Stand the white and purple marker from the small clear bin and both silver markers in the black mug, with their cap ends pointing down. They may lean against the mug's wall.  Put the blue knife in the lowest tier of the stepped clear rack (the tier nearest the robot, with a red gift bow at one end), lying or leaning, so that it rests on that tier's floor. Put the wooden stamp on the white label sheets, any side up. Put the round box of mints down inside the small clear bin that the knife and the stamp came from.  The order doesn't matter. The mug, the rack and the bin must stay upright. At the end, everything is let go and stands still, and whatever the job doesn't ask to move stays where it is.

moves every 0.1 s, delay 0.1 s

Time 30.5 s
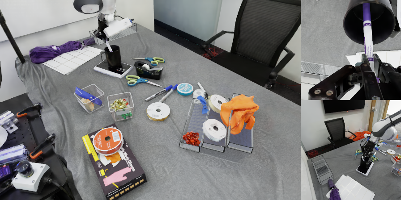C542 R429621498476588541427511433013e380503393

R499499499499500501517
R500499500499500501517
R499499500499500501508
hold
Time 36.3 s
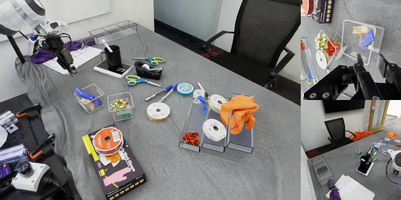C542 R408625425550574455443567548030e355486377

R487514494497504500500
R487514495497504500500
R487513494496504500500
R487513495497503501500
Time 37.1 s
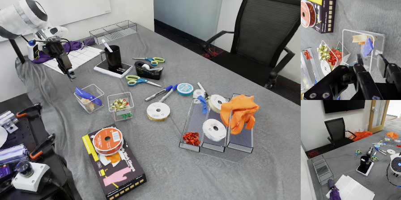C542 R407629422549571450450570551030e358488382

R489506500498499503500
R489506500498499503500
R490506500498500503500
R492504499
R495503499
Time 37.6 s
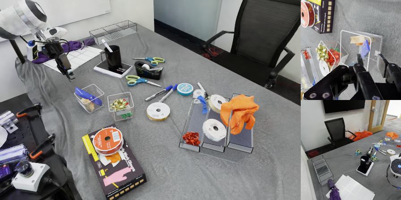C542 R405630422549571449449571549030e358488383

R498501499
hold
hold
hold
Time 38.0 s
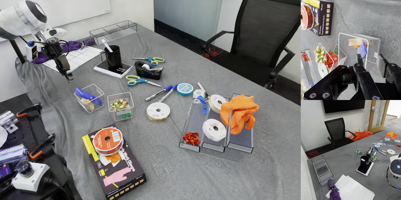C542 R404630422548571448449570550030e358489383

hold
hold
hold
hold
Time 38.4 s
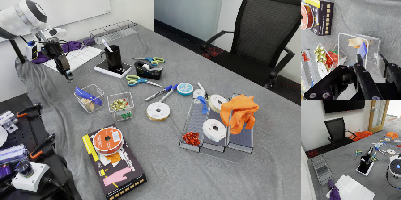C542 R404630422547571448449570549030e358489383

hold
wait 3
R505506496501501500500
R509512492
R509514491501502499500
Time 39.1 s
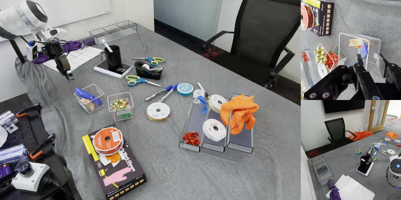C542 R405630421547571447449570550030e359489383

R510517490
R510519491
R510519493
R510519494503499498500
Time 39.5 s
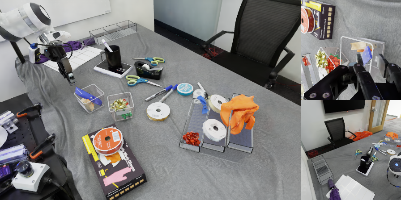C542 R406633418545571445449571549030e360490384

R507516496503499498500
R506515496503499498500
R506515496503499498500
R507515496504499498500
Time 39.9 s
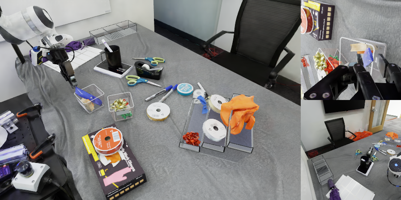C542 R408635417545570445449571549030e362490385

R507515495504499498500
R506513496504499498500
R504511497503499498500
R503510499503499498500
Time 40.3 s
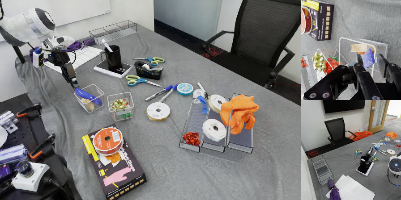C542 R409637416545571445449571550030e363491386

R502509500503499498500
R502509500503499498500
R502509500503499498500
R501508499503499498500
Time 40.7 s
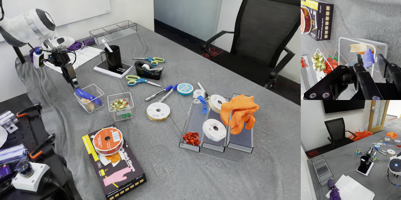C542 R410637416545571446450570550030e363491386

R500505499
hold
hold
R500498501
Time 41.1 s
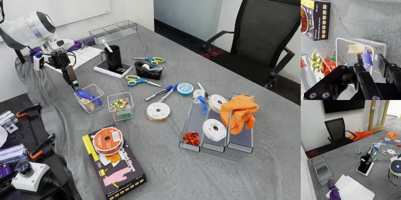C542 R410639415546572447450570551030e364492387

R500498501
R500498501
R500498501
R500498501
R501498500
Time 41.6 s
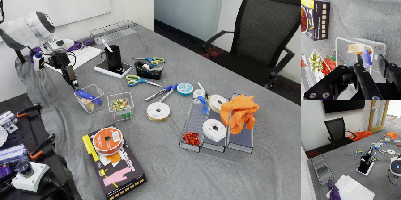C542 R410639415546572448450570551030e364492387

R501498500
R501498500
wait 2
R500498500500500500470
R500499500500500500470
R500499500500500500473
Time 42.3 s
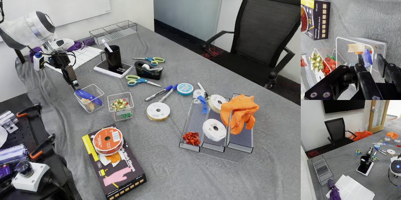C542 R410639416546572448450570551022e364492387

R500500499499500500483
R499500499499500500493
R499500499499500500494
R500500499499500500494
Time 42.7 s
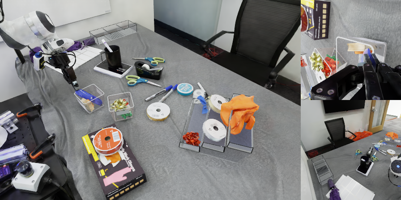C542 R410639416547572448450570551006e364491387

hold
hold
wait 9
R497487501
R494474500
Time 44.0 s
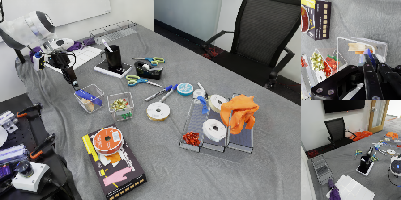C542 R410639415547571447451570551006e363491386

R492459501
R489448501
R490442499502499502494
R491440495503499502494
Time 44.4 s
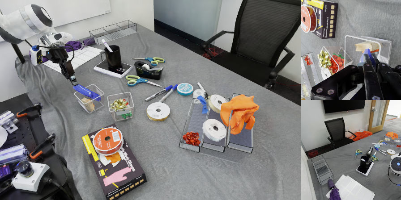C542 R409631416547570446451571550006e359488382

R497442490504499503494
R503445487505498505494
R514453483507497507494
R525461479509497509494
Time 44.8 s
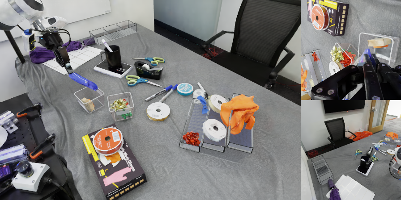C542 R410615416546572449448569550006e351483369

R534471477510497510494
R538480479512496511494
R539487481513496511494
R539490483514495510494
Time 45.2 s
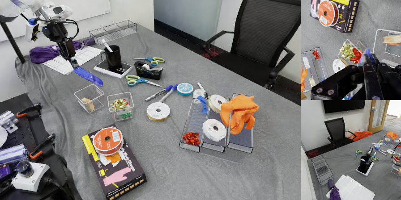C542 R421606410541579454441561552006e347481357

R540492484514495510494
R541492485514494509494
R542492486515494508494
R543492487515494507494
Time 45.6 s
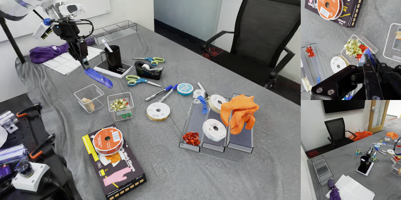C542 R433604404534587464433550555006e347481352

R545492488515494506494
R547492489515493505494
R550494490515493504494
R552496490514493504494
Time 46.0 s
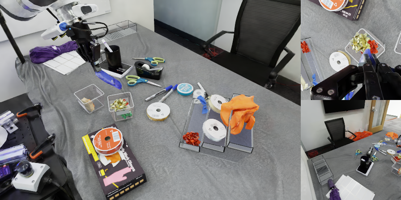C542 R445603398529593476426537556006e348481349

R554499490514493503494
R557502489514493502494
R558504489514493501494
R560505487513493500494
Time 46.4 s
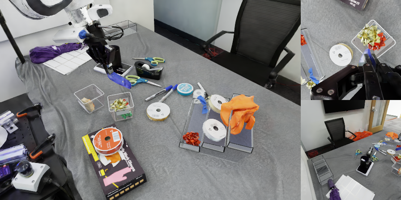C542 R457603394524597491420525555006e353481350

R561506486513493498494
R562507486513493497494
R562509485512493496494
R563510483512494495494
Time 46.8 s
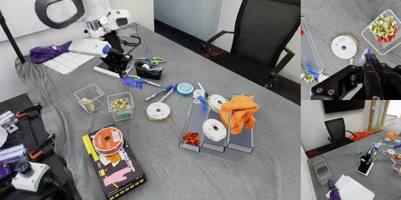C542 R470606391520598507415514551006e361483355

R564512481511494494494
R565513479511494493494
R564515479511494492494
R562517480512494493494
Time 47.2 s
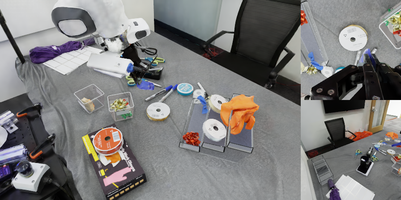C542 R485610386522595523412509546006e373487361

R560519481512494493494
R559520481513494493494
R559521481514495493494
R558522481514495493494
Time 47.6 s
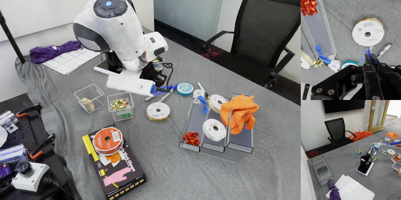C542 R496615383523591535409507542006e384492364

R558523481514495492494
R558525481514495491494
R558526481515495490494
R557527480515496490494
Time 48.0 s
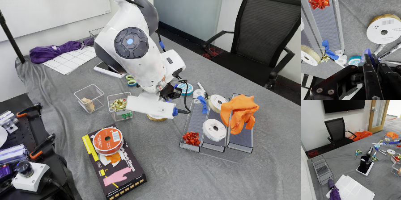C542 R508622379525584549407506536006e396501361

R545520483511498492494
R542518484510499492494
R539515487510499492494
R538513488510499491494
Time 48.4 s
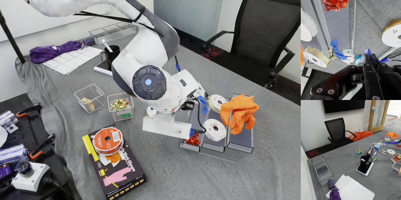C542 R517630376526576559406507532006e407511357

R533510487508500493494
R530509486507501493494
R527507487506501494494
R525506488506501494494
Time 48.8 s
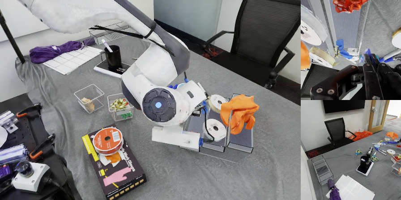C542 R523634375527571565405509530006e412517354

R524505487506502495494
R523504487506502495494
R522504487505502495494
R521504487505502495494
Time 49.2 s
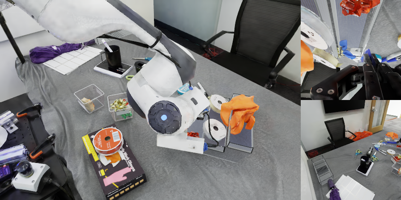C542 R526636375528568568405510529006e414522352

R520503487505502495494
R518501488504502496494
R516499489503503496494
R515497489503503496494
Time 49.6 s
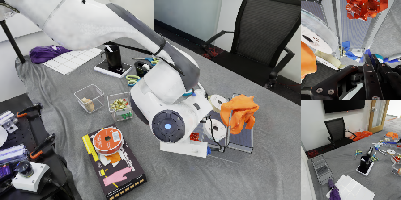C542 R528638374528566570405511528006e416525350

R513496490503503497494
R512496490503503497494
R512497489502503497494
R510498490502503497494
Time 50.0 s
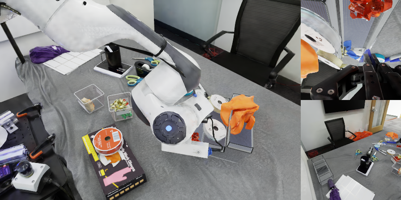C542 R529637374529564571405511529006e416525350

R507499493
R504500497
hold
R500501502
